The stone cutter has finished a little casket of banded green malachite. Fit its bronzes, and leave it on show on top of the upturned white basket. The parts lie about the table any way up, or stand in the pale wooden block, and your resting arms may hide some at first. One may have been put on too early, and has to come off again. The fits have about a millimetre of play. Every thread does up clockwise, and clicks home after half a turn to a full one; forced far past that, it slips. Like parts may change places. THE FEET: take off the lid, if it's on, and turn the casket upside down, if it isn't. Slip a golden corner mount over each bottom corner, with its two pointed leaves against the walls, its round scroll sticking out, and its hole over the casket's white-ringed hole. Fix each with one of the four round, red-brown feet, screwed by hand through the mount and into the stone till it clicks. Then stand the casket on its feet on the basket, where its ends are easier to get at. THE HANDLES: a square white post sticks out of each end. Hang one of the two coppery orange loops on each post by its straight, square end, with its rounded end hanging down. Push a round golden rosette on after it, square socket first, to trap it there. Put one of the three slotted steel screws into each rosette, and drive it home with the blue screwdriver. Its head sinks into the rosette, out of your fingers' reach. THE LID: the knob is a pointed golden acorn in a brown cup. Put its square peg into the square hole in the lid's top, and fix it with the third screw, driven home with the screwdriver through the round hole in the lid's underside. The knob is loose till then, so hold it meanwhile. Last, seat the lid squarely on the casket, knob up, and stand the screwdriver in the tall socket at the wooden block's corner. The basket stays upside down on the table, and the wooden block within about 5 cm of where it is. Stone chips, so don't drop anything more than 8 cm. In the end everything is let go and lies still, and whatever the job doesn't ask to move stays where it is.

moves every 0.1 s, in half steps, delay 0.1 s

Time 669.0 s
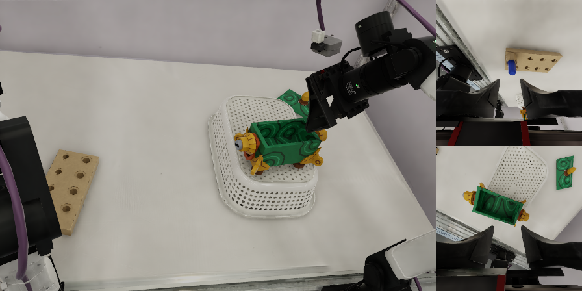C545 R574622393463582543577501563067 L441653352500600501494499600052

L498540524
L499546522
L497546522
L499542520
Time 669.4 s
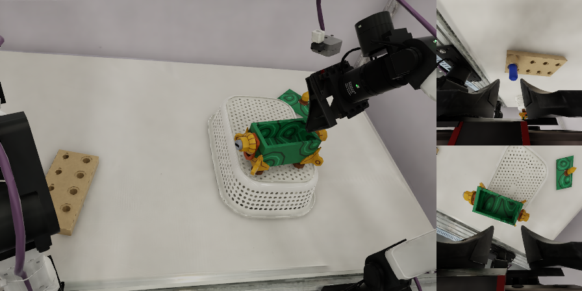C545 R574622393463582543577501563067 L441659352502600499493501600052

L499536520504502503500
L499526518
L500520516502502500500
L500514514
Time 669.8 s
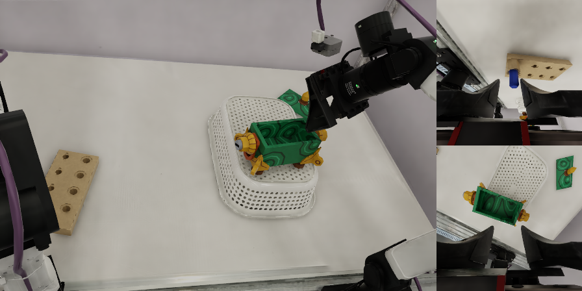C545 R574622393463582543577501563067 L442663352502600498493502600052

L500510514
L500508514
L500506514
L500506514
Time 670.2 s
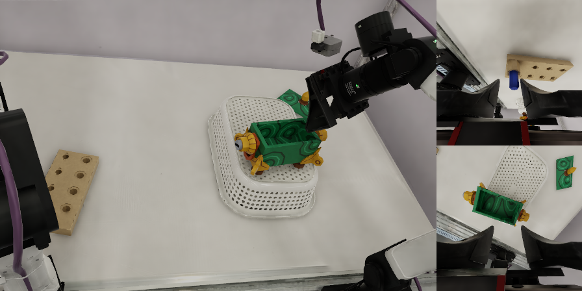C545 R574622393463582543577501563067 L442664352502600498493502600052

L500506514
L500504514
L500502510
L501500506
L501498504
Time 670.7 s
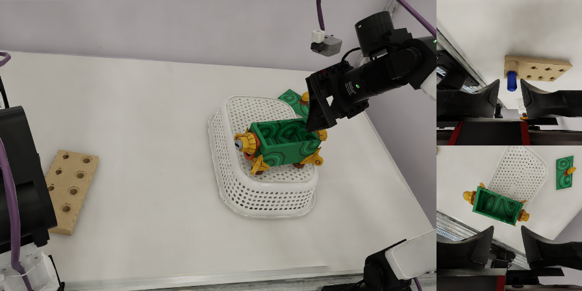C545 R574622393463582543577501563067 L442665353501600499494501600052

hold
hold
hold
hold
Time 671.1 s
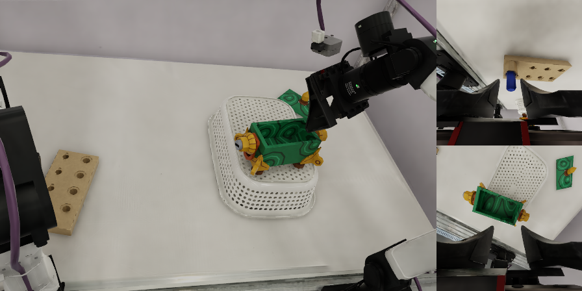C545 R574622393463582543577501563067 L442665354501600499494501600052

L500498500500500500460
L500500500500500500460
L500498500500500500460
L500498500500500500479
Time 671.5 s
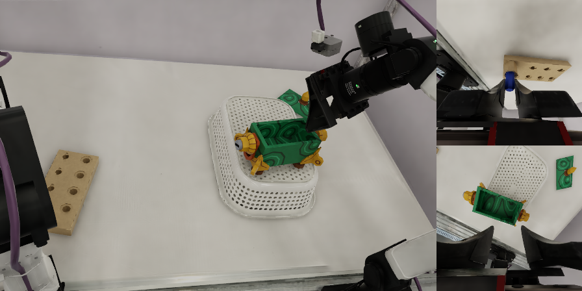C545 R574622393463582543577501563067 L442665354501600499493501600022

L500498500500500500479
L500500500500500500479
L505490493496500499490
L508480485494500497490
L511452483495500495490
L513428484493500493490
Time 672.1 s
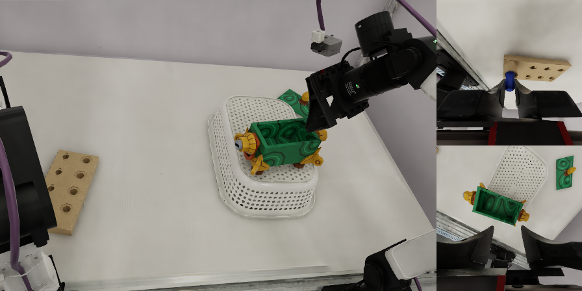C545 R574622393463582543577501563067 L442664354501600499493501600022

L527408496504504486490
L541402508515508480490
L575404526536518465490
L602402544554528452490
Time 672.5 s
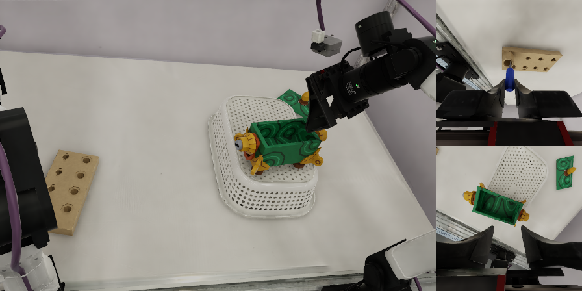C545 R574622393463582543577501563067 L444652356506600503494497600022

L632406563572538438490
L645408571583544434490
L648420576589548433490
L648434578596548432490
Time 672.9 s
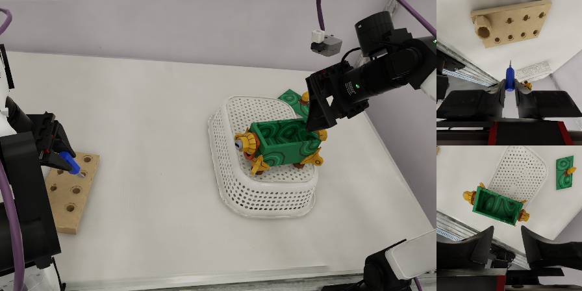C545 R574622393463582543577501563067 L460641363532591527504470595022

L644438579598548432490
L639434582602546433490
L640416578610548432490
L639400572614548431490
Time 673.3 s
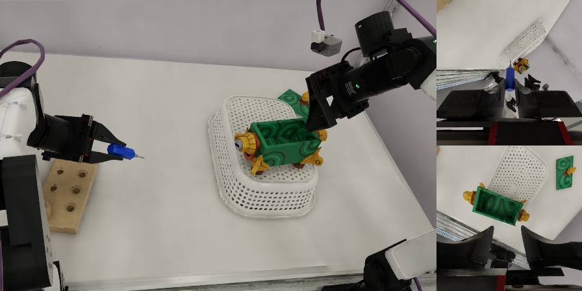C545 R574622393463582543577501563067 L485639373567558546507433574022

L640398548614550429490
L650398527617554425490
L659444517596552428490
L669488508578552431490
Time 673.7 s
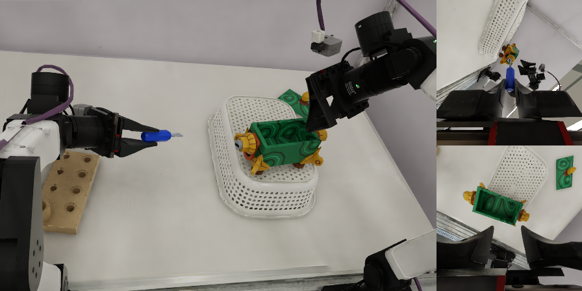C545 R574622393463582543577501563067 L497634381581529550498414551022

L658522496553548444490
L648544487535544457490
L623534475530536464490
L592518468527528472490
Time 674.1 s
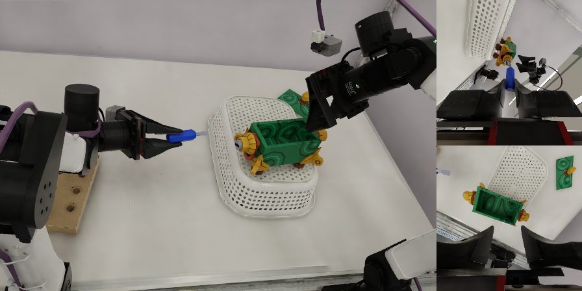C545 R574622393463582543577501563067 L509639384589515543493412547022

L555490472528518478490
L518460487531506485490
L498448498532500489490
L494460497525500494490
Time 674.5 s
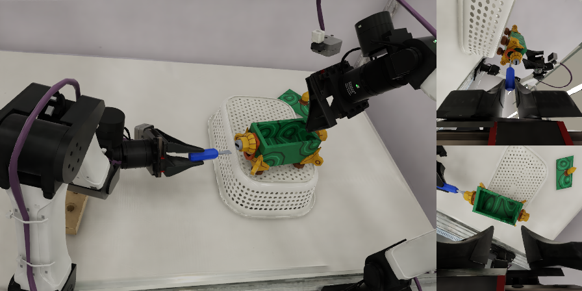C545 R574622393463582543577501563067 L519644381594505534489411545022

L494470497521500495490
L494476497517500497490
L494480497515500496490
L497486495510500498490
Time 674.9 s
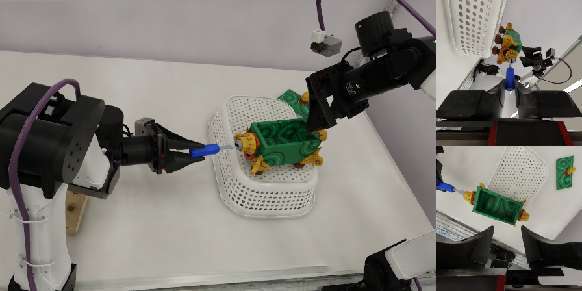C545 R574622393463582543577501563067 L519641381594502534488409540022

L499490496508500499490
L498496498
hold
hold
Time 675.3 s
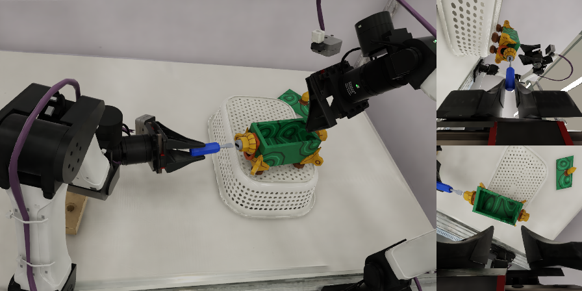C545 R574622393463582543577501563067 L519640380594500534487408537022

hold
R501502494491514503500
R504506490481530507500
R502506490466556511500
R499506492453578515500
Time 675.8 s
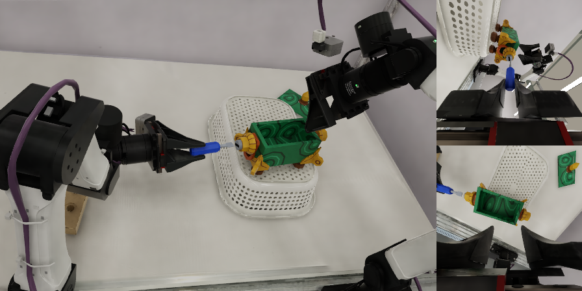C545 R573623392464584541582507556067 L519639380594500534487408536022

R496500497447590518507
R497500495444598520507
R499498494442600519509
R499498494443600517500
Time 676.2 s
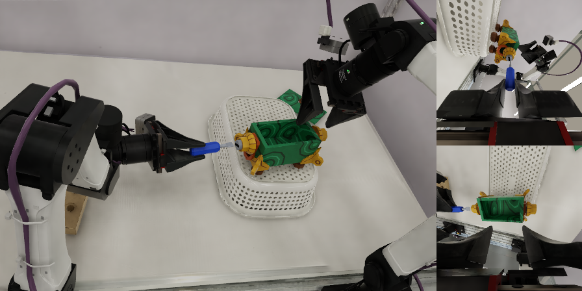C545 R571623393472590533596524515075 L519639380594500534487408536022

R497496495441600517506
R495498495440600519500
R495496495440600519506
R493496493440598521500
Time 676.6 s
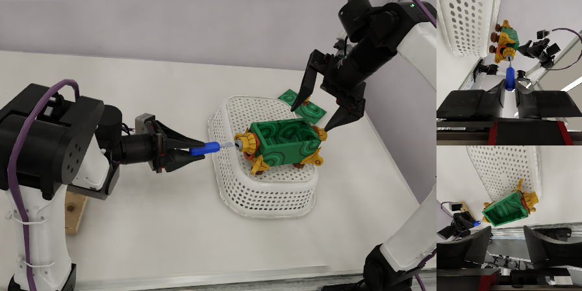C545 R571623396477594523591529471080 L519640380594500534487408536022

R489494494440598521506
R489494494438598523500
R488494496440594521506
R492496499440590519500
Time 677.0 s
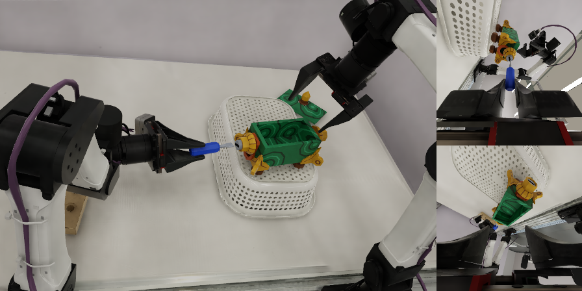C545 R569623398475596509561523424087 L519640380594500534487408537022

R496512497450570510500
R499526494455550503500
R500534488464528496500
R502540484471514493500
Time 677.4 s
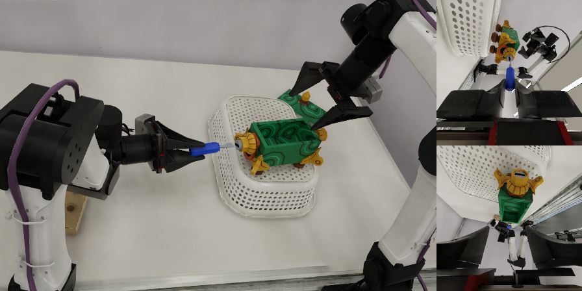C545 R569624399472596501538512408089 L519640380594500534487408537022

R505532483477506494500
R505522479481504495500
R505514481484502498500
R505512481484502498500
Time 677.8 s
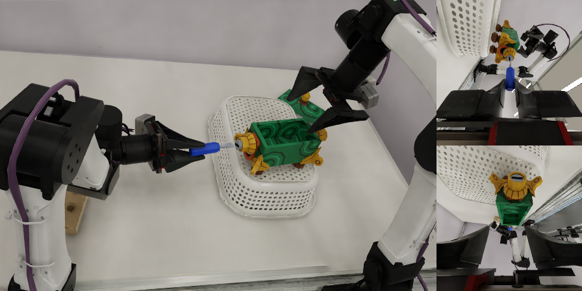C545 R569627400473596497535507407089 L519640380594500534487408537022

R505512481484502498500
R505512481484502498500
R505512483486502498500
R504508485490502498500
R504504490494502499500
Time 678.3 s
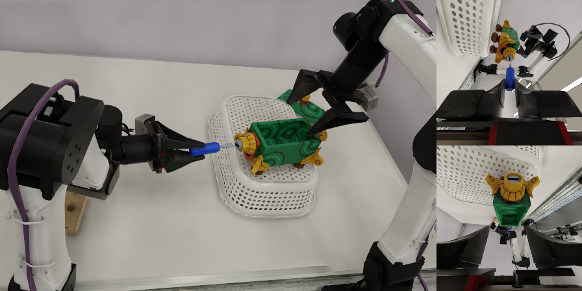C545 R569629398474596492535502406089 L519640380594500534487408537022

R501500496
hold
hold
hold
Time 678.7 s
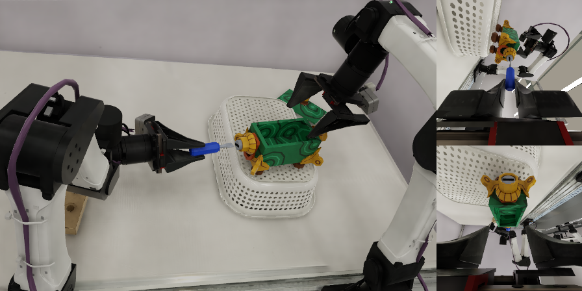C545 R569629397474596491534500406089 L519640380594500534487408537022

R495512505500504500500
R491524509498506498500
R487536508
R482540511504502501500
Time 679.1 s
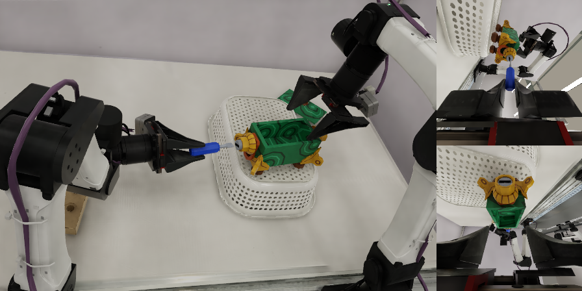C545 R569631397475596489532497405089 L519640380594500534487408537022

R482544511506500501500
R478544509508498501500
R477534505510498502500
R479528503510496502500
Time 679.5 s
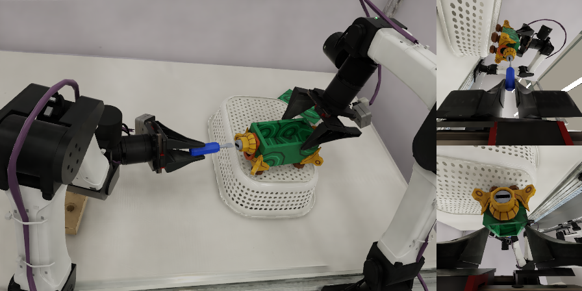C545 R568640396476596485530493405089 L519640380594500534487408537022

R484514500510496502500
R488502500510496504500
R488494500510496504500
R490490500510496504500
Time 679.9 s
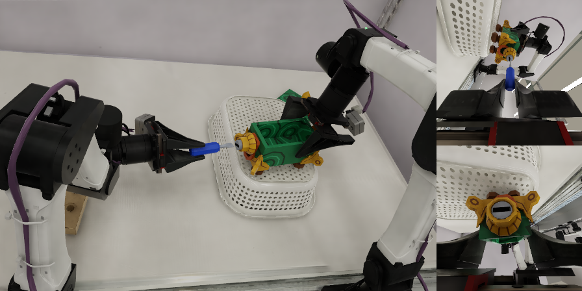C545 R568644396476596484530492405089 L519640380594500534487408537022

R490486500510496502500
R490486500510496502500
R490486500510496502500
R490486500510496502500
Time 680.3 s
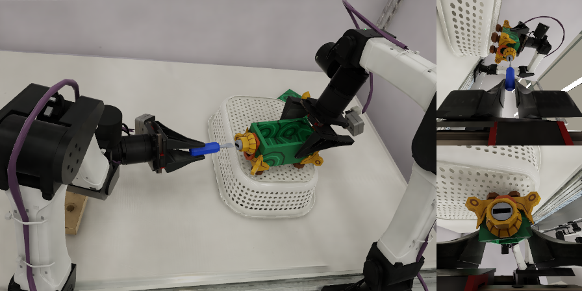C545 R567644396476596485530492405089 L519640380594500534487408537022

R494486501510498502500
R498490502508500501500
R500496502
hold
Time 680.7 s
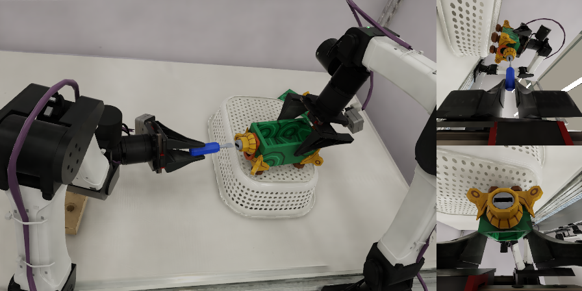C545 R566641396475596489531497405089 L519640380594500534487408537022

R502506500
R502506500
R502506500
hold
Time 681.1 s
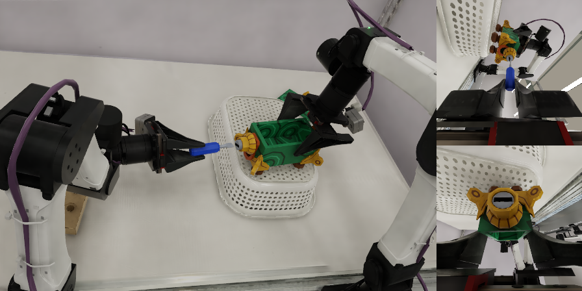C545 R566642396475596489531497405089 L519640380594500534487408537022

hold
R500502500498500500460
R500502500498500500460
R500502500498500500460
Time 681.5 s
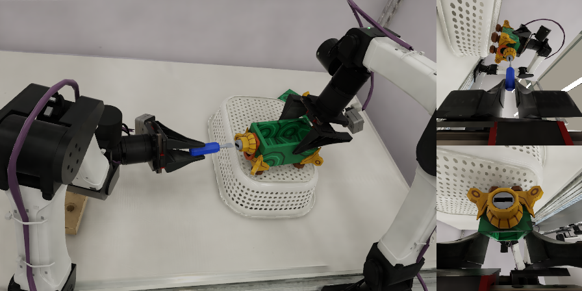C545 R566642396475596489531498405074 L519640380594500534487408537022

R500502500498498500460
R500502500498498500460
R500502500498498500460
L502502500488500498490
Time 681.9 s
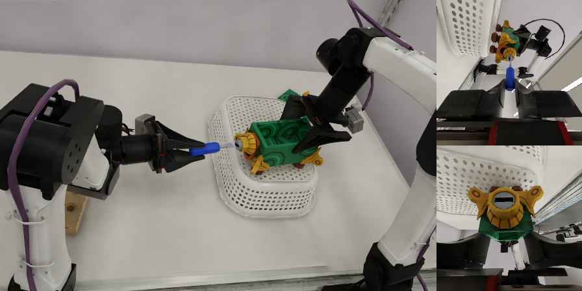C545 R566642396475596489531498405075 L519640380594500534487408537022

L502504502478500497490
L506504503466502495490
L508502503459502494490
L510498502466504495490
L510490502476504496490
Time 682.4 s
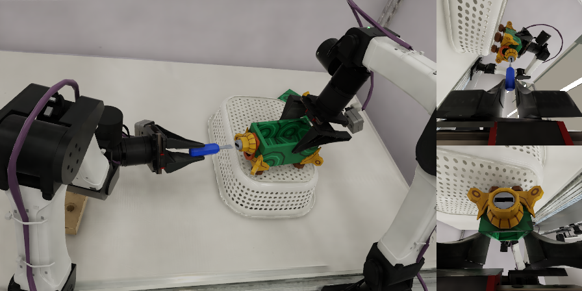C545 R566642396475596489531497405075 L519641380594504534486414550022

L508486503488502496490
L508484503494502497490
L507486505
L507486505
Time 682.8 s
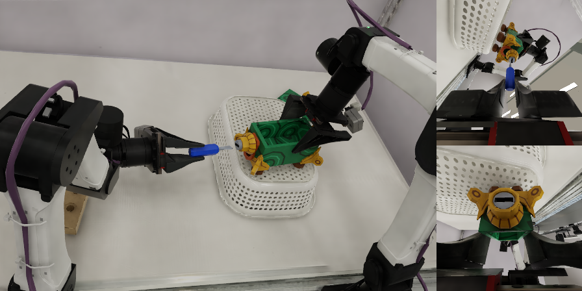C545 R566642396475596489532497405075 L519642380594505533485417553022

L507486505
L507486505
L508486503
L506488501
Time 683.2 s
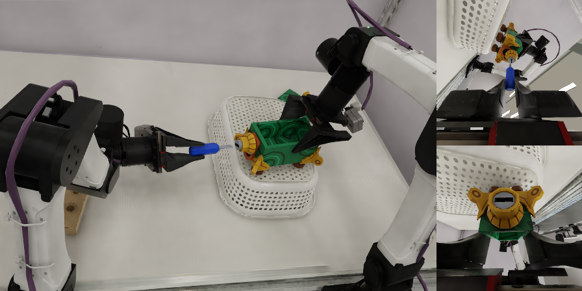C545 R566642396475596489532497405075 L519641381594504533485417554022

L504494499
L502498498
hold
hold
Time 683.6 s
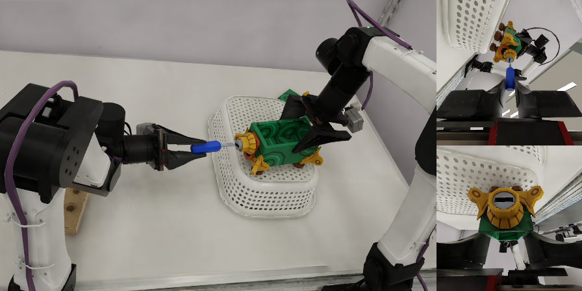C545 R566642396475596489532497405075 L520640381594504533485417554022

L504500501
L506500501
L508500499
L509500497
L504502499
hold
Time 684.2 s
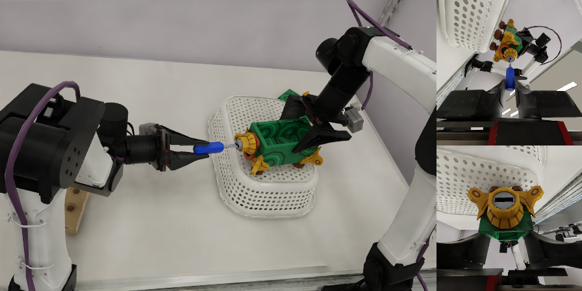C545 R566642396475596489532497405075 L521639380595504531486417554022

hold
hold
L500502502
L499502504
L503502505
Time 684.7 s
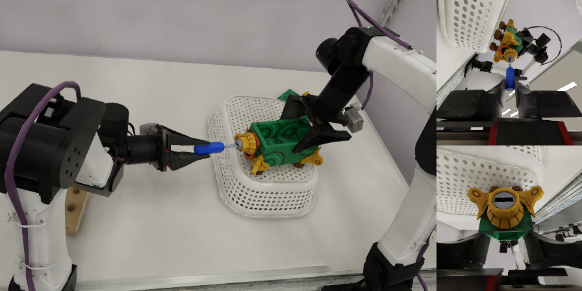C545 R566642396475596489532497405075 L521640381595504532485417554022

L507504507
L507504507
L507504507
L503508505
